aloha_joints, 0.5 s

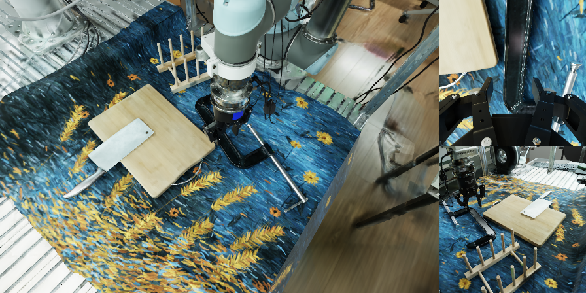R joints -1 -96 115 -108 -89 108, 423 103 62, 0 1 -100, -95 31 0, 57. Camera 737 296 655, -41 -28 -87, -61 79 3
[-0.022, -1.668, 2.012, -1.888, -1.562, 1.891, 0.65]

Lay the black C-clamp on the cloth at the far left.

[0.000, -1.645, 2.032, -1.931, -1.561, 1.948, 0.65]
